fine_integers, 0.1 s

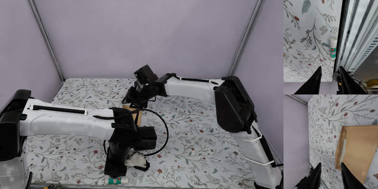R 380 79 119, 26 67 -69, 7 -73 -68, 45. L 82 100 83, -2 21 -98, -100 -1 2, 41. Camera -175 -7 646, 76 2 -65, 2 -100 -2
37998,7884,11910,-23643,430,-3396,4536,8213,9975,8324,-21187,21116,2464,4077

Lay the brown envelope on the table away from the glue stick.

37930,8621,10234,-24161,1916,-2693,4502,8127,10604,7138,-20821,20562,2993,4084
